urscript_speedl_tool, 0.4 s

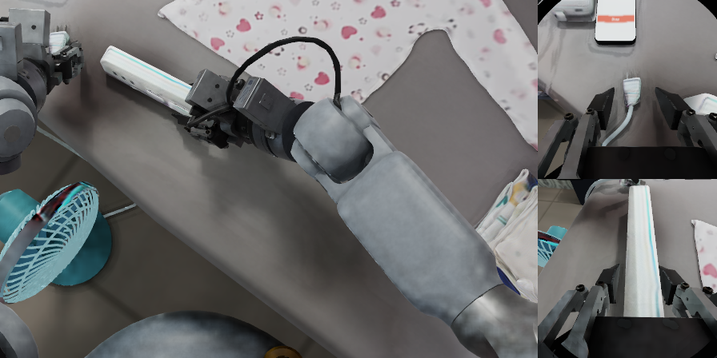R -117 1130 318, -65 67 34, 46 0 89, 46. L -296 1116 398, 3 81 59, 100 0 -5, 56. Camera 1149, 0 98 18, 100 0 0

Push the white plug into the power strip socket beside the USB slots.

speedl(in_tool([-0.015, 0.000, -0.016, 0.00, 0.00, 0.00]), a=5) # right
rq_move(133) # right
speedl(in_tool([-0.009, -0.001, 0.020, 0.01, 0.00, 0.00]), a=5) # left
rq_move(120) # left
